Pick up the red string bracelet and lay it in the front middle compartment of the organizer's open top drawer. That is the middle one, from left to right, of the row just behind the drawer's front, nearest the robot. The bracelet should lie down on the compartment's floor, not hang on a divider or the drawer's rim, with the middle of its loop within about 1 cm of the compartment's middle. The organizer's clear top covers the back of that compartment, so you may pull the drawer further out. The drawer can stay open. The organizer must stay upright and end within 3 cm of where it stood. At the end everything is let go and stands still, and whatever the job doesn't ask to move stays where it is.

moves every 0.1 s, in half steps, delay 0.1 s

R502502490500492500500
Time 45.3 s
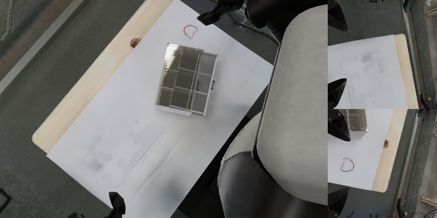C581 R529696368448583520536501593093e607653294 L450696218467583544579500561093e545643163

R504502480500484500500
R513508460500466497490
R517510443500452497490e582470518
R526516432499444496483e593462525
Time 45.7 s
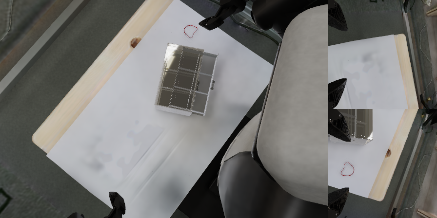C581 R529696362445583510518501598089e614651295 L450696218467583544579500561093e545643163

R529516430502440496488
R529518424500438494484
R531518423500438494489
R528518425500438494484
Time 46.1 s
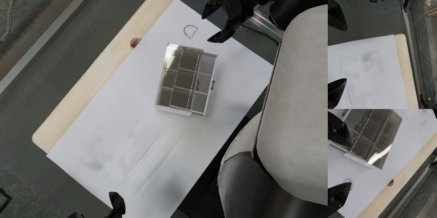C581 R532698348446584489480500598074e628645299 L450696218467583544579500561093e545643163

R529520424500438494489
R527518424502436496484
R525518422500436497489
R525516422500438497484
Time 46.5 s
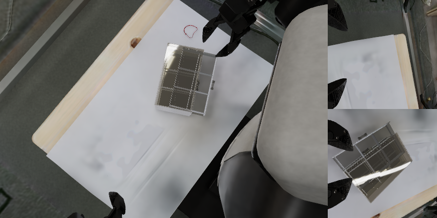C581 R537701331460585466433499575055e635637308 L450696218467583544579500561093e545643163

R524516424502438496489
R520514429502440496486
R517514435502444496490
R513510454502460499491
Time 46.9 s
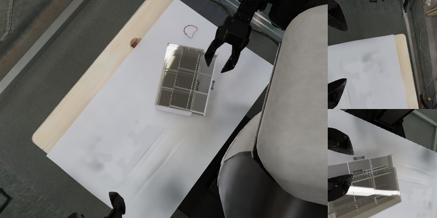C581 R542704316480586453408500539039e635634318 L450696218467583544579500561093e545643163

R508506469500474500495e491486535
R505504488502488499500e495488525
hold
hold
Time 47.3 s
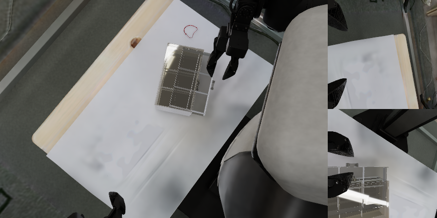C581 R543705311488587451403500524033e633632323 L450696218467583544579500561093e545643163

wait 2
R499512498
R499522498
R502546493499502498500
R501562492500504500500
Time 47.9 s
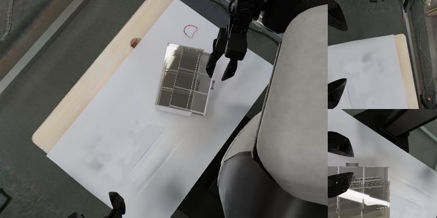C581 R543708310488587452403500524032e632633323 L450696218467583544579500561093e545643163

R502562490
R502552493
R502540499
R502532499
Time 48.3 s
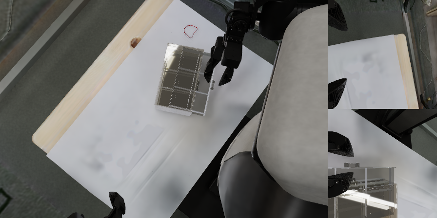C581 R543719309487587452403500525032e631635321 L450696218467583544579500561093e545643163

R513516497
R525506492
R537500491
R542500490
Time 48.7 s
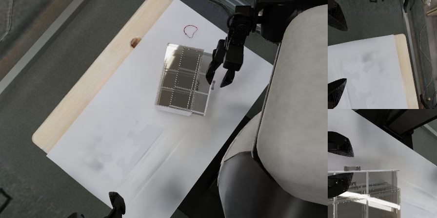C581 R546723309487587452403500525032e632635321 L450696218467583544579500561093e545643163

R540500489
R536500490
R519486494
R503472497
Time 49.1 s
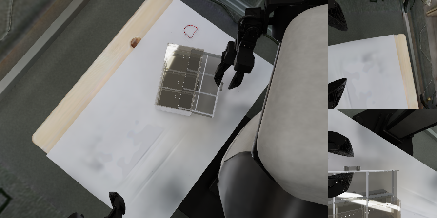C581 R553722307487587452403500525032e637630320 L450696218467583544579500561093e545643163

R492442518498504501500
R488422535497508500500
R473442582500516500500
R460470612501524502500
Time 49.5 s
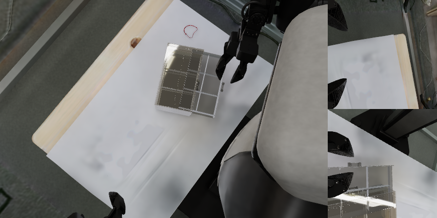C581 R551711312485586451404500529032e638628322 L450696218467583544579500561093e545643163

R455492632501530502500
R454500633498530501500
R454514630498532501495
R452524627498532501495
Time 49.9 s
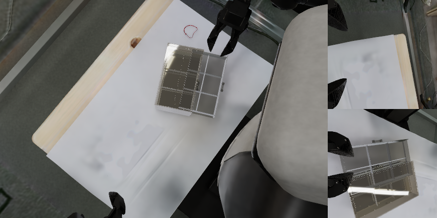C581 R542710337476586455412500548032e631630328 L450696218467583544579500561093e545643163

R455548613498526501495
R457564606498522501500
R466578588498520501500
R471580576498518501500
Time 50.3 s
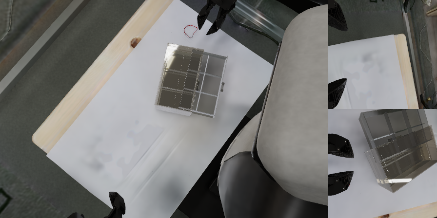C581 R534720359467585459422500563027e617635333 L450696218467583544579500561093e545643163

R481558548497512500500
R488536532499508498500
R492516515
R497506503
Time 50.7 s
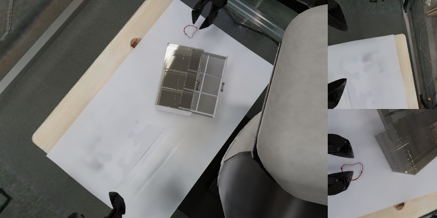C581 R531731369464585462427500569027e604638336 L450696218467583544579500561093e545643163

hold
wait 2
R500514497
R499530496
R499544496500504500500
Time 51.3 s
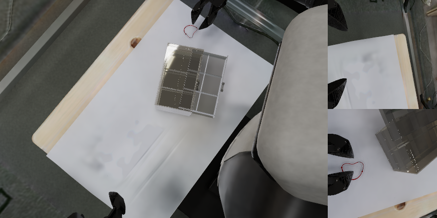C581 R531733369464585462427500569027e602638337 L450696218467583544579500561093e545643163

R499550496
R502544496
R499534498
R497516503
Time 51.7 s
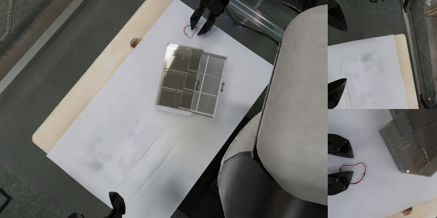C581 R531742368463585462428500570027e596639337 L450696218467583544579500561093e545643163

R498504501
hold
hold
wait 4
R503502497500500500473
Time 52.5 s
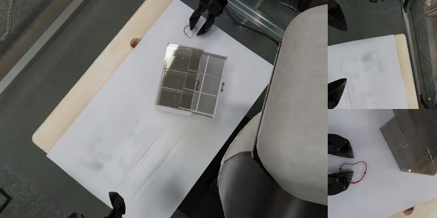C581 R530743368463585462429500570027e593638338 L450696218467583544579500561093e545643163

R504502499500500500473
R504502499499502498481
R503498500e504500499
R501482502
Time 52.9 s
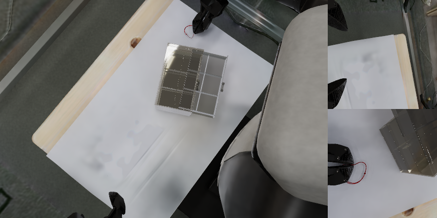C581 R530743368463585462429500570001e595639337 L450696218467583544579500561093e545643163

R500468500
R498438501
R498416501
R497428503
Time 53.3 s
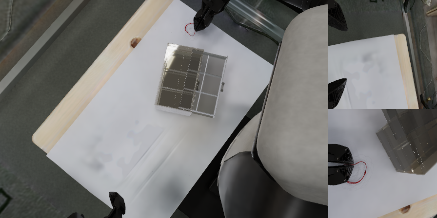C581 R531737367464585462429502571001e601639336 L450696218467583544579500561093e545643163

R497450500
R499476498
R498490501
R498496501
